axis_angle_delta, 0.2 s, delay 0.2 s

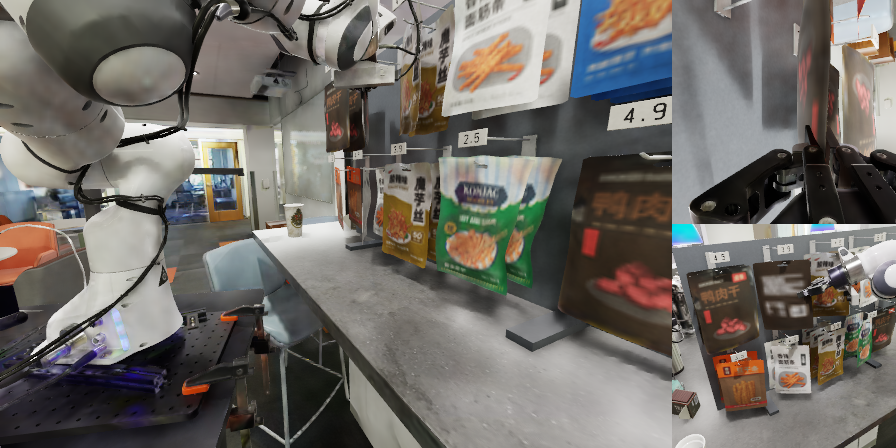R 519 288 512, 27 89 -37, -96 29 0, 8. Camera 316 -531 291, 13 97 -19, 99 -14 -3

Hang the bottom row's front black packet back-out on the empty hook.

position: 0.0 -0.1 0.0; rotation: 0.42 -0.63 -0.65 0.4; gripper: 0.7
